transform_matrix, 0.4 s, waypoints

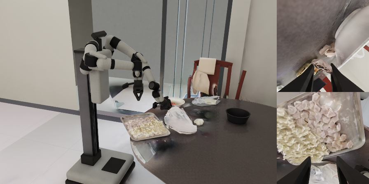R 379 -181 202, 3 1 -100, -29 96 0, 39. L 550 84 46, 45 62 -64, -15 76 63, 25. Camera 906 -1659 820, -32 88 -34, 94 34 0
right matrix: -0.955 -0.295 0.025 0.379 -0.294 0.956 0.009 -0.181 -0.027 0.001 -1.000 0.202; gripper: 0.039
left matrix: -0.878 -0.152 0.455 0.550 0.189 0.762 0.620 0.084 -0.440 0.630 -0.640 0.046; gripper: 0.025

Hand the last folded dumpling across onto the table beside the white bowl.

right matrix: -0.955 -0.295 0.026 0.379 -0.295 0.956 0.009 -0.181 -0.027 0.001 -1.000 0.202; gripper: 0.040
left matrix: -0.882 -0.140 0.451 0.554 0.190 0.769 0.610 0.087 -0.432 0.624 -0.651 0.035; gripper: 0.023
